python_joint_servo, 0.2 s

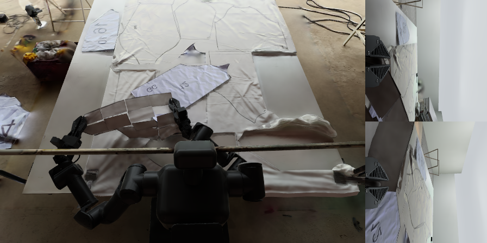R joints -23 -10 45 -111 -27 31 -32, 565 99 136, 91 38 -14, 39 -92 -1, 10. L joints 21 34 55 -96 43 11 -50, 412 605 180, 98 -18 3, -18 -98 0, 11. Camera -194 37 1166, 51 0 -86, -1 -100 0
right.servo_j([-0.405, -0.176, 0.781, -1.944, -0.478, 0.549, -0.564])
right.gripper.move(0.010)
left.servo_j([0.374, 0.600, 0.967, -1.672, 0.754, 0.190, -0.870])
left.gripper.move(0.011)

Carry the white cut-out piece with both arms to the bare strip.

right.servo_j([-0.467, -0.131, 0.775, -1.834, -0.509, 0.587, -0.518])
right.gripper.move(0.000)
left.servo_j([0.416, 0.595, 0.985, -1.687, 0.736, 0.223, -0.836])
left.gripper.move(0.000)
